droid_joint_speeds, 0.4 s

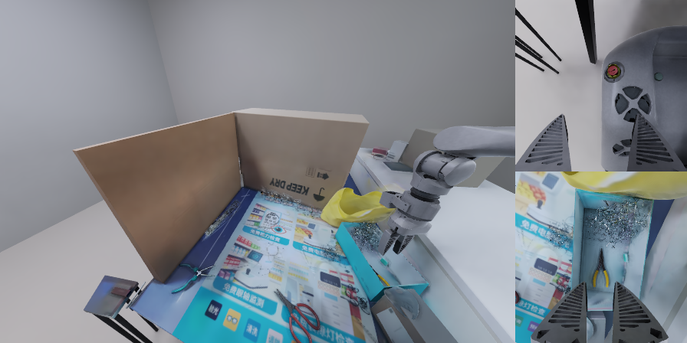R joints 97 -72 -164 -95 122 -73 -17, 365 -462 163, -6 -1 -100, 10 -100 0, 49. L joints 106 3 -5 -97 -2 26 -5, 31 278 -290, 26 0 -97, 1 -100 1, 119. Base. Camera 46 23 667, 87 0 -49, 0 -100 1

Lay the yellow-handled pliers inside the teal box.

done
